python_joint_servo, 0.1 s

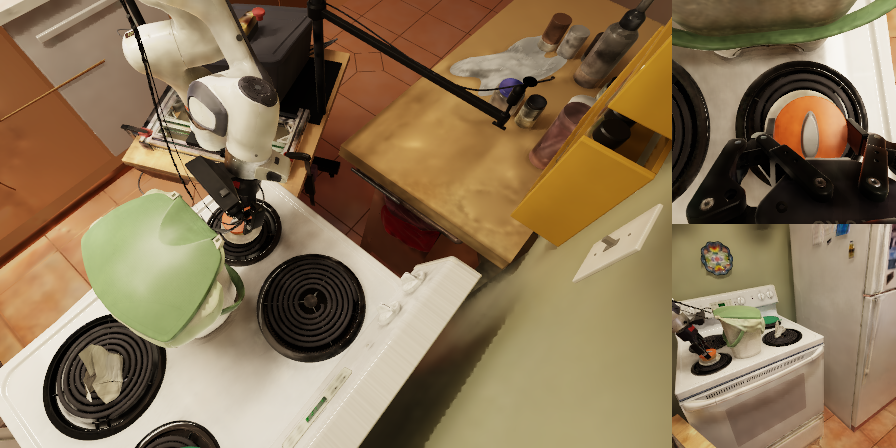R joints 33 -15 11 -153 -32 140 -78, 249 -349 57, -22 -33 -92, -83 55 0, 78. Camera 572 -672 826, -11 44 -89, 97 26 1
arm.servo_j([0.574, -0.262, 0.200, -2.663, -0.552, 2.450, -1.364])
arm.gripper.move(0.078)

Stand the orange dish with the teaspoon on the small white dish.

arm.servo_j([0.564, -0.230, 0.204, -2.664, -0.574, 2.474, -1.342])
arm.gripper.move(0.037)
